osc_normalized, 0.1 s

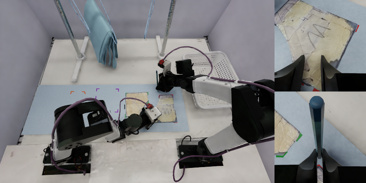R 339 -130 46, 39 63 -68, 67 -69 -26, 7. L 183 -111 22, 49 -83 -26, -86 -51 1, 24. Camera -10 7 692, 44 -3 -90, -1 -100 3

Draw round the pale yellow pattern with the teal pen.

[-0.004, 0.001, -0.014, 0.000, 0.000, 0.000, 1.00, 0.001, -0.002, 0.000, 0.000, 0.000, 0.000, 0.48]
